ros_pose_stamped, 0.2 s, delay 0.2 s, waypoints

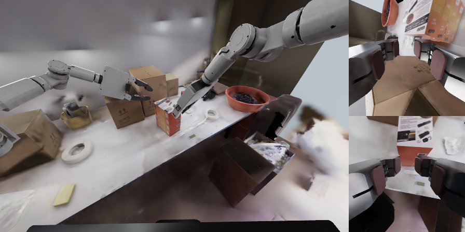R 599 -18 229, 43 34 -84, 65 -76 3, 44. L 776 171 266, 40 -76 -52, -47 32 -82, 46. Base. Camera 56 2 638, 79 1 -62, -1 -100 -2
right_pose: {position: {x: 0.5989, y: -0.0178, z: 0.2294}, orientation: {x: -0.897, y: -0.339, z: -0.272, w: 0.085}}
right_gripper: {position: 0.0440}
left_pose: {position: {x: 0.7755, y: 0.1708, z: 0.2663}, orientation: {x: -0.319, y: 0.811, z: -0.487, w: 0.054}}
left_gripper: {position: 0.0463}
base: {forward: 0.0000, left: 0.0000, turn_left: 0.000}

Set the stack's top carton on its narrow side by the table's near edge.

right_pose: {position: {x: 0.6089, y: -0.0129, z: 0.2094}, orientation: {x: -0.897, y: -0.339, z: -0.272, w: 0.085}}
left_pose: {position: {x: 0.7804, y: 0.1608, z: 0.2463}, orientation: {x: -0.323, y: 0.810, z: -0.487, w: 0.053}}
left_gripper: {position: 0.0464}
base: {forward: 0.0004, left: -0.0002, turn_left: 0.001}
